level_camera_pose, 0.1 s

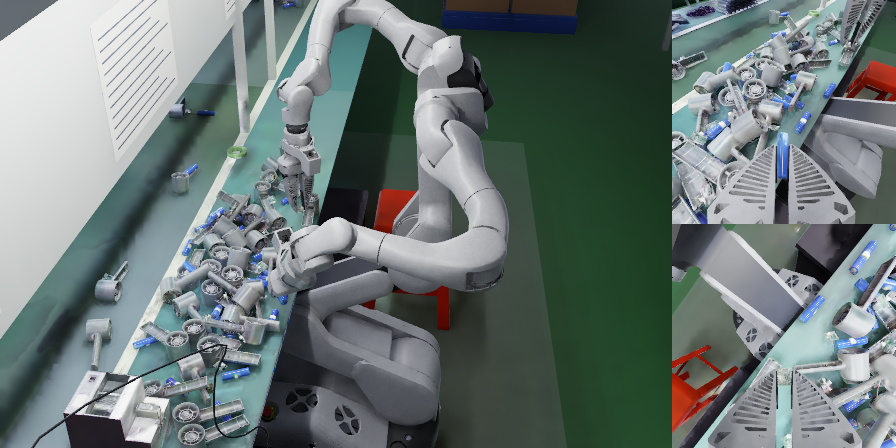R -101 1133 1744, 0 100 0, -86 0 -51, 20. L -134 1132 1367, -25 79 56, 90 -1 43, 16. Base. Camera 1234, 0 56 83, 100 0 0
R475783686500600500414500449020 L467783592475579556590499543016 B500500500

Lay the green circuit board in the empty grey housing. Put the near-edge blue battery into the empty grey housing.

R476783691500600500408500460014 L466780598476579557592499539009
